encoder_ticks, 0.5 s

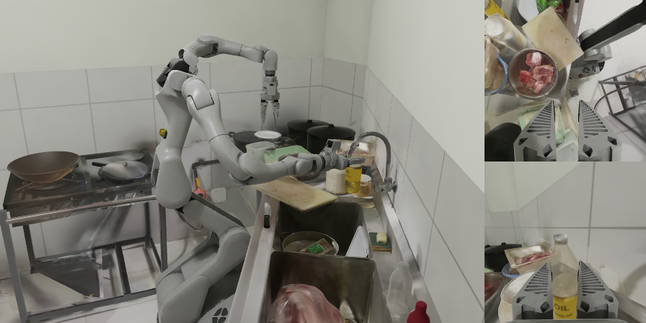R joints -55 -40 -33 -93 43 -3 -8, 604 -148 491, 93 33 -14, 33 -94 0, 68. L joints -63 61 137 -99 -26 13 -78, 353 315 571, -2 -9 -100, -97 24 0, 60. Base. Camera -466 -1782 1160, 28 90 -34, 95 -30 0
1424,1588,1669,986,2538,2011,1958,68,1336,2744,3611,921,1757,2194,1166,60,0,0,2048

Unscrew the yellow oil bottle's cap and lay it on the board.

1354,1531,1704,898,2560,2019,1933,60,1331,2689,3623,921,1730,2148,1180,60,0,0,2048
